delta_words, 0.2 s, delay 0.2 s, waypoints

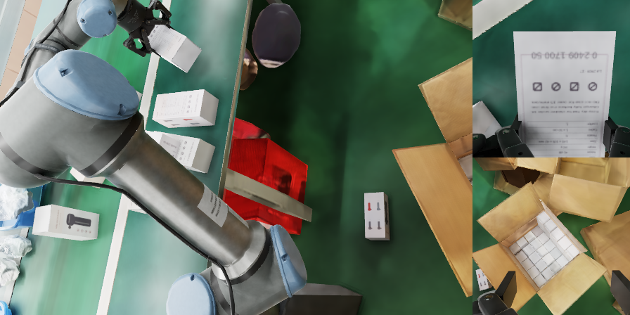R 188 436 96, 18 89 42, 93 -1 -38, 88. L -652 723 646, 0 100 -1, 65 1 76, 69. Camera 1584, -49 81 32, 86 51 0

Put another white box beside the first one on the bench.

L right 20 up 10 near 50 ccw 24 close 1
